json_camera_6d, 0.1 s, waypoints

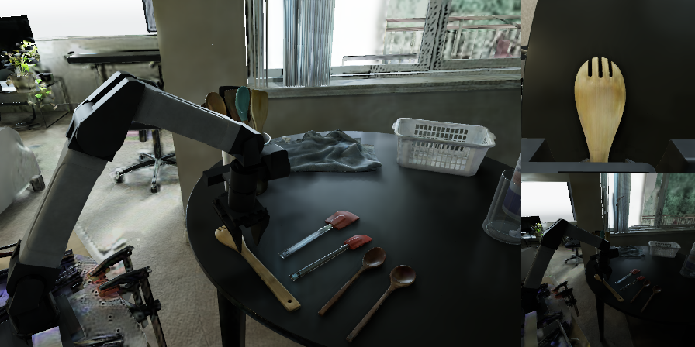R -28 158 775, -10 77 63, 84 -27 46, 41. Camera 518, -2 -89 -46
{"arm": {"position": [-0.028, 0.158, 0.775], "rotation": [-0.525, -0.579, 0.624, 0.845, -0.265, 0.465], "gripper": 0.041}}

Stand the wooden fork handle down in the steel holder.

{"arm": {"position": [-0.034, 0.166, 0.773], "rotation": [-0.503, -0.588, 0.633, 0.854, -0.230, 0.466], "gripper": 0.040}}
